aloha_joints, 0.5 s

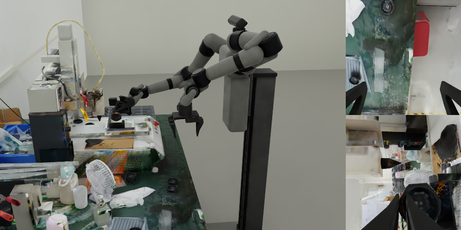R joints -24 29 -25 -76 116 38 -7, 590 -67 270, 59 79 -15, -6 -14 -99, 8. L joints -65 101 -75 -129 -1 19 -64, 280 357 313, -4 2 -100, -100 -4 4, 89. Camera 472 1804 931, -9 -94 -34, -100 9 0
[-1.126, 1.768, -1.311, -2.247, -0.022, 0.323, -1.114, 0.99, -0.420, 0.507, -0.430, -1.329, 2.029, 0.671, -0.124, 0.09]

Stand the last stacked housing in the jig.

[-1.126, 1.768, -1.311, -2.247, -0.022, 0.323, -1.114, 0.99, -0.405, 0.486, -0.432, -1.324, 2.012, 0.661, -0.135, 0.00]
